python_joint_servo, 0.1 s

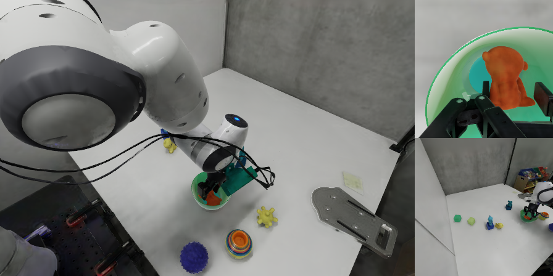R joints -32 45 17 -113 -17 145 -86, 524 -116 52, -17 9 -98, -98 9 18, 56. Camera 195 -399 750, 53 49 -69, 69 -72 2
arm.servo_j([-0.552, 0.793, 0.297, -1.980, -0.305, 2.535, -1.502])
arm.gripper.move(0.056)

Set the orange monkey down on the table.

arm.servo_j([-0.529, 0.817, 0.276, -1.967, -0.323, 2.554, -1.486])
arm.gripper.move(0.057)
